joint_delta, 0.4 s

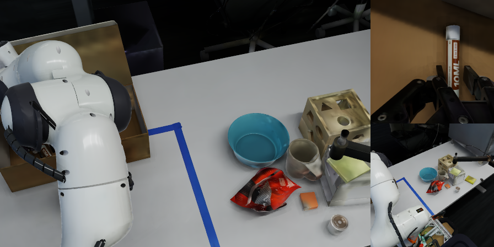R joints -7 52 24 -86 -24 114 5, 602 121 22, -31 -11 -94, -34 94 0, 33. Camera -249 -48 1129, 59 -18 -79, -29 -96 0

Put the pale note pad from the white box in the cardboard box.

R506498501508505487495507
